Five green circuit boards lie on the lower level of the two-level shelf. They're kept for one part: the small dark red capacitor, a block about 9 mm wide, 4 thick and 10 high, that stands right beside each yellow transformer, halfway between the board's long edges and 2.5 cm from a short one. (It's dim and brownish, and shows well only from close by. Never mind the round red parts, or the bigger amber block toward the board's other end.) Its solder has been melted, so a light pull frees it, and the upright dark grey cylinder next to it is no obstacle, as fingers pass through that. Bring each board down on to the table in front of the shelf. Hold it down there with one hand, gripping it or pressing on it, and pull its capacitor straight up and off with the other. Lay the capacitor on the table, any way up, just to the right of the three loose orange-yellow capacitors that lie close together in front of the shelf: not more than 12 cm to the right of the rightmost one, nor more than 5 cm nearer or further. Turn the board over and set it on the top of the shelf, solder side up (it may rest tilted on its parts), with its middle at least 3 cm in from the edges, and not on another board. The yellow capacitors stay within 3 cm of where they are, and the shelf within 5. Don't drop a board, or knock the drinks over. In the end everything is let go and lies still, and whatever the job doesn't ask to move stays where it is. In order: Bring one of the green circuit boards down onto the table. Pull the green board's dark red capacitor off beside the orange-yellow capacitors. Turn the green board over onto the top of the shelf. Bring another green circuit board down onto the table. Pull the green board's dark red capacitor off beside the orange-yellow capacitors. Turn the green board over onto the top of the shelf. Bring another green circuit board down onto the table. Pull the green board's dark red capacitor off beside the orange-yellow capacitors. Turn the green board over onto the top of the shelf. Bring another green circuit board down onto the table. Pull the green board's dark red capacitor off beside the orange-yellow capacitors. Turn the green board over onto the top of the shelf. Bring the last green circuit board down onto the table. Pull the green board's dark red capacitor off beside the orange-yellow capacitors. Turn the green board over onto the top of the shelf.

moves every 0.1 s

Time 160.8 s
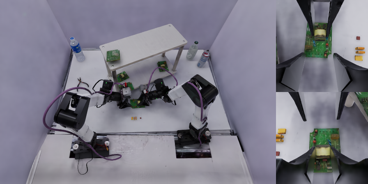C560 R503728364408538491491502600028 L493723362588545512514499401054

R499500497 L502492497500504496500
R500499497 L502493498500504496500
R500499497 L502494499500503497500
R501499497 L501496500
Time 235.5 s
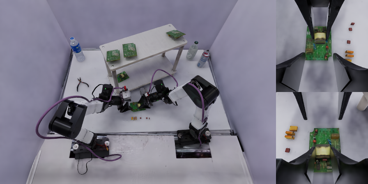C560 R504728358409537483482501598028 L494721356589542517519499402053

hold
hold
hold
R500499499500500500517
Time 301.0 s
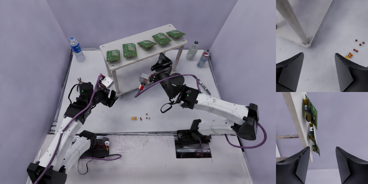C560 R528640380457496590503400498050 L470683354559543568575500434060

R500523497495500493500
R500514498497500496500
R501505499
hold
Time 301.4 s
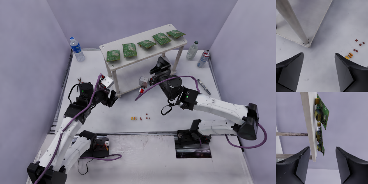C560 R528645379457502590497400501050 L470683354559543568575500434060

hold
hold
hold
hold
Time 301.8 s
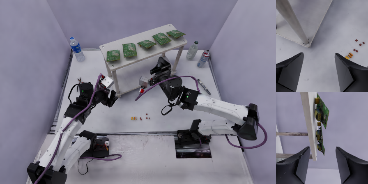C560 R528645379457502590498400501050 L470683354559543568575500434060

hold
hold
hold
hold
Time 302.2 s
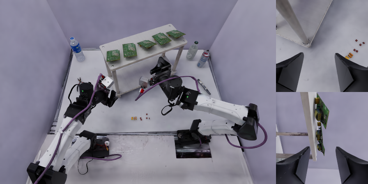C560 R528645379457502590498400501050 L470683354559543568575500434060

hold
hold
hold
hold
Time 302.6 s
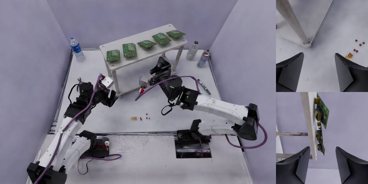C560 R528645379457502590498400501050 L470683354559543568575500434060

done
